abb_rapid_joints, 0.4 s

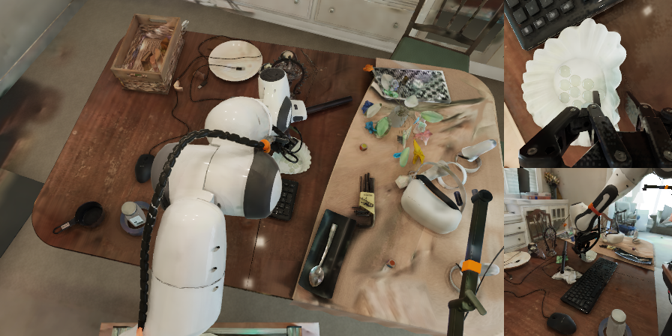R joints -9 50 -8 -89 -4 136 27, 645 -215 38, -11 -13 -99, 62 76 -17, 36. Camera 52 -120 1071, 45 0 -89, 1 -100 0
MoveAbsJ [-9.1,50.1,-7.9,-89.0,-4.0,135.8,27.2], vmax, fine, tool0;
g_MoveTo 35.6;

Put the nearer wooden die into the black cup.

MoveAbsJ [-8.1,44.1,-8.2,-91.0,-4.0,131.4,27.0], vmax, fine, tool0;
g_MoveTo 50.0;
